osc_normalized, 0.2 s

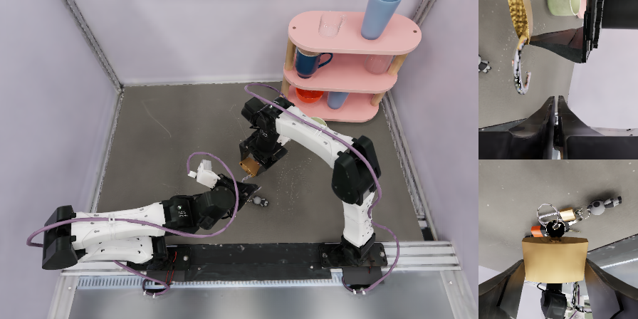R 262 -3 148, -2 15 -99, -74 -67 -8, 66. L 159 7 211, 76 -49 -42, 21 -43 88, 5. Camera -171 15 975, 48 3 -88, -1 -100 -4

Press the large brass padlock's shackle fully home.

[-0.002, -0.007, 0.000, -0.005, -0.001, 0.002, 0.45, 0.043, -0.034, -0.062, 0.061, 0.016, 0.027, 0.87]
